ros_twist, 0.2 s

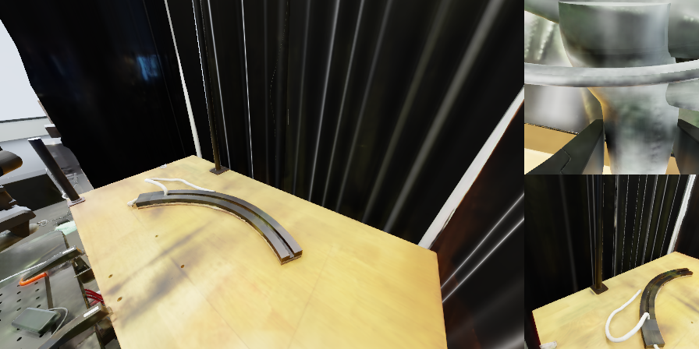R 142 255 77, 0 -1 -100, -29 96 0, 27. Camera 325 -460 421, 66 57 -49, 65 -76 -2

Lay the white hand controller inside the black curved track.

twist: {linear: {x: 0.075, y: -0.042, z: 0.057}, angular: {x: -0.02, y: 0.02, z: -0.91}}
gripper: {position: 0.000}
